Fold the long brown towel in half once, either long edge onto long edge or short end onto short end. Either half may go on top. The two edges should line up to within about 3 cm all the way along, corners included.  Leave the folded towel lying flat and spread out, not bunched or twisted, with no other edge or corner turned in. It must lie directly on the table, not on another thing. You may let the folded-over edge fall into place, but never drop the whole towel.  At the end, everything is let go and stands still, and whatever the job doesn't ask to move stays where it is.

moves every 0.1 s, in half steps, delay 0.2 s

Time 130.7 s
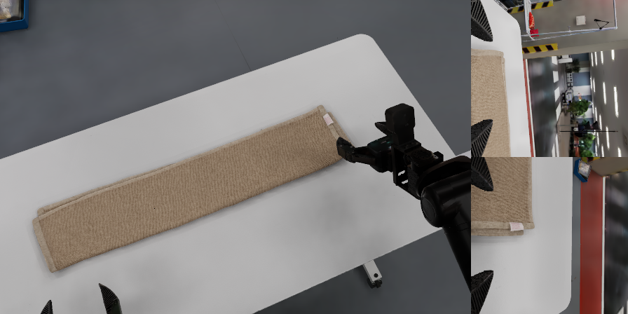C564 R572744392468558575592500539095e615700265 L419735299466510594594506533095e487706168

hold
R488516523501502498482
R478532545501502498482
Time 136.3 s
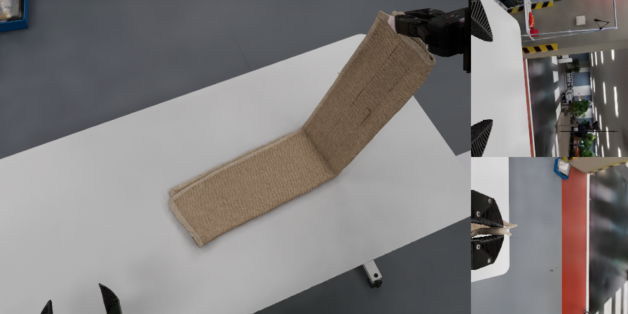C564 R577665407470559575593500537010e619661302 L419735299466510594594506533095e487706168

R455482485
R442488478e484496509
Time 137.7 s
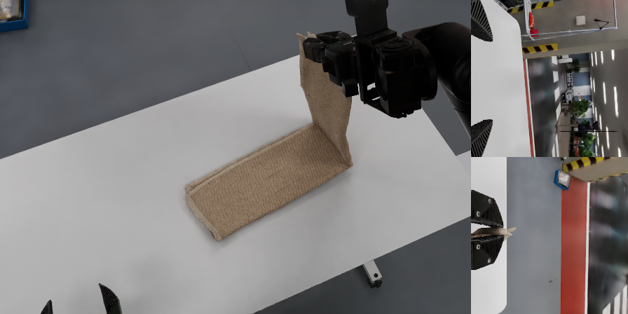C564 R534663391472559576593498537010e609660308 L419735299466510594594506533095e487706168

R432524471
R434528471e481504506
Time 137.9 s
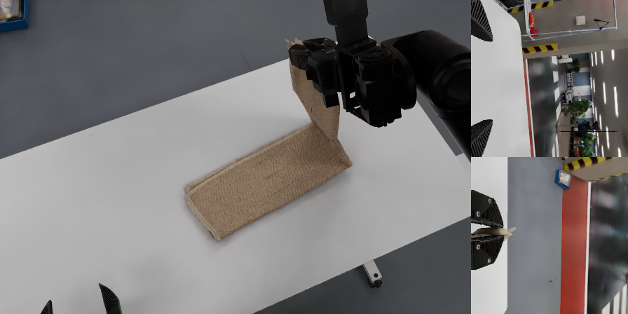C564 R528665388472559576593496537010e606661309 L419735299466510594594506533095e487706168

R437532473501498498492e486500504
R442532472
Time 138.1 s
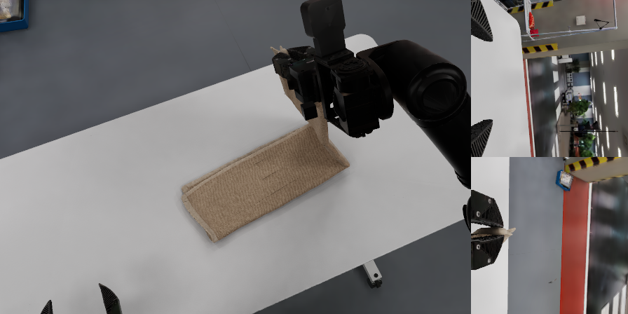C564 R521667385473559576593496537009e602662310 L419735299466510594594506533095e487706168

R439536473503498497492
R441542474
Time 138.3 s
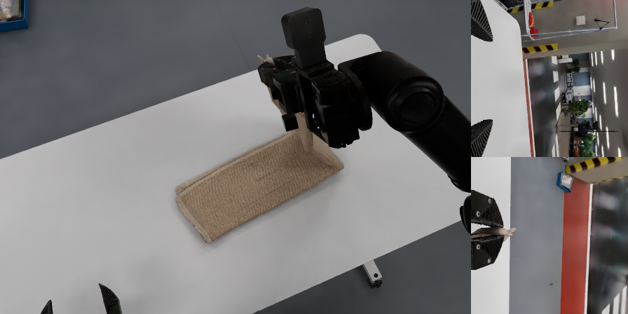C564 R515670383473559576593495537009e600663310 L419735299466510594594506533095e487706168

R444548473e476510502
R448550474499500497492e478508501
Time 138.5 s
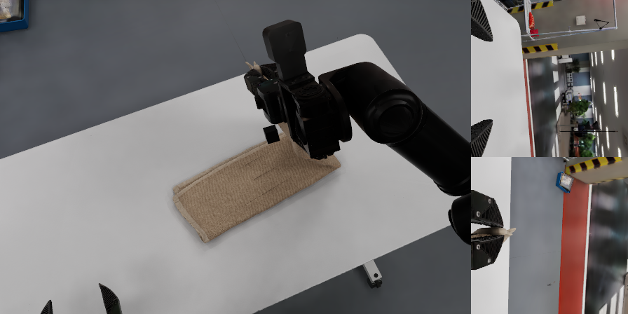C564 R511672382473558577593494537009e598664310 L419735299466510594594506533095e487706168

R449550476
R449550476501498496492
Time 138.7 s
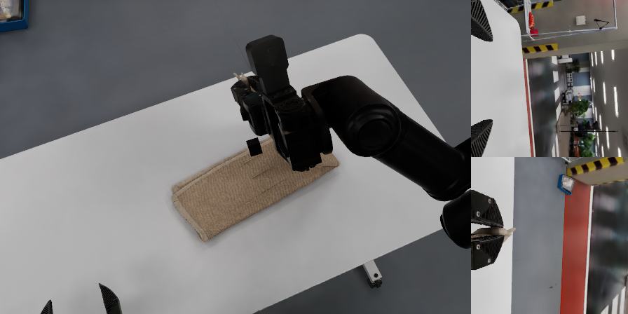C564 R504679379474558577593494537009e594666310 L419735299466510594594506533095e487706168

R453556476
R453558476
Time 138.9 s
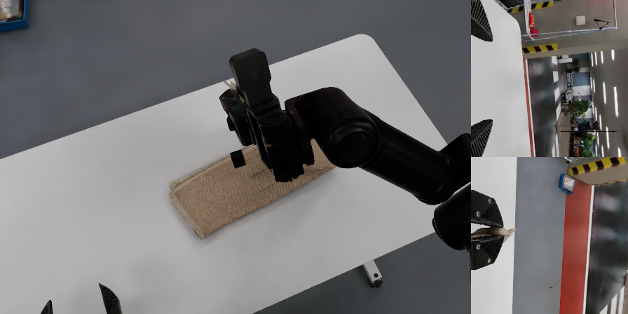C564 R499683377474558577593492537009e591668310 L419735299466510594594506533095e487706168

R453558478499500497492
R455560478e470516494
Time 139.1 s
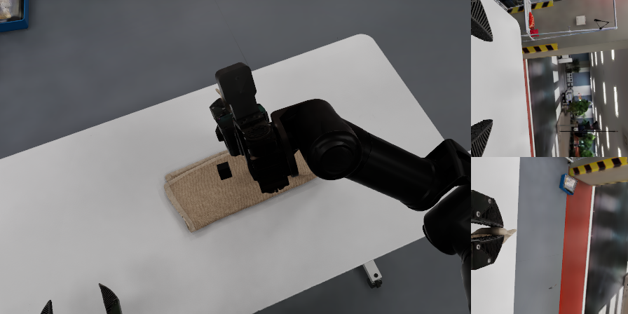C564 R494688375474558578593491537009e588671309 L419735299466510594594506533095e487706168

R456562479e473516493
R460560480499498496492
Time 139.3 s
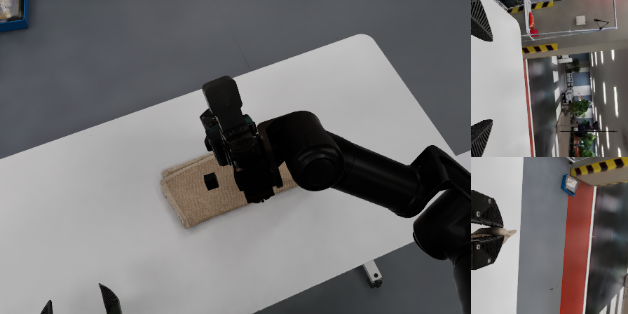C564 R491692373475558578593491537009e585673309 L419735299466510594594506533095e487706168

R458562480
R458564480501500498492
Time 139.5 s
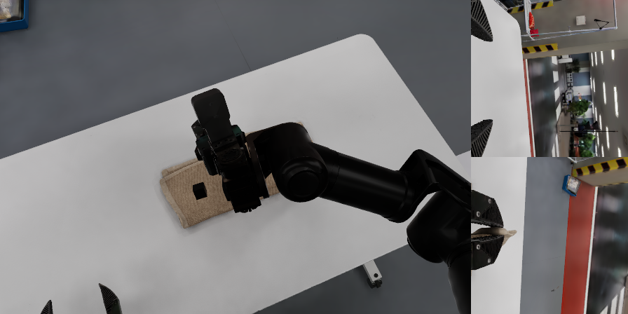C564 R485699371475558578593490537009e582675308 L419735299466510594594506533095e487706168

R461564478
R462566476499498497492
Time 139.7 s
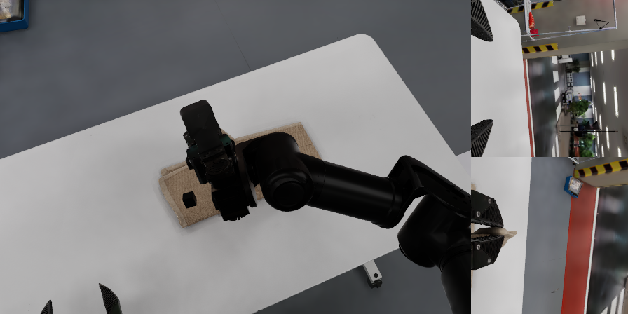C564 R481705370476558578592489537009e578677306 L419735299466510594594506533095e487706168

R462566481499498496492
R464566482
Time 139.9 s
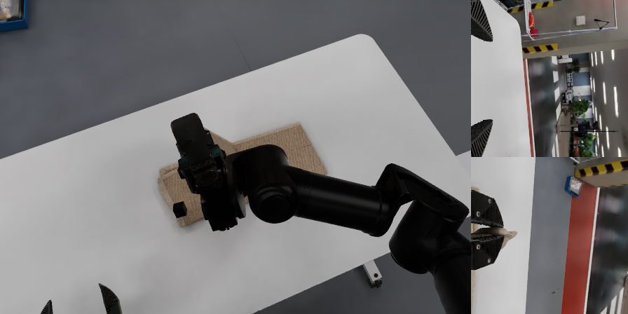C564 R477711368476557578592489537009e575679305 L419735299466510594594506533095e487706168

R464566482
R468570483499500496492
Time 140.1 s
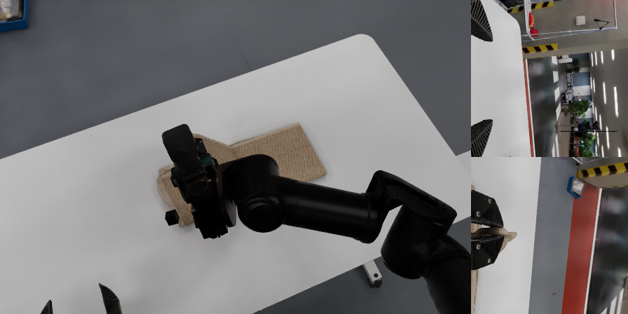C564 R473717366476557578592487537009e571681303 L419735299466510594594506533095e487706168

R472570482
R474570483
